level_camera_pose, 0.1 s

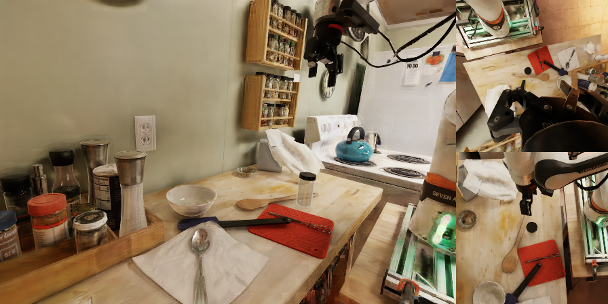R 267 -59 667, -8 96 -25, -84 -20 -51, 88. Camera 323, 1 23 97, 100 -5 0
R567485417492596475416480449088

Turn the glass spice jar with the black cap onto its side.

R569494420489593465411476462088
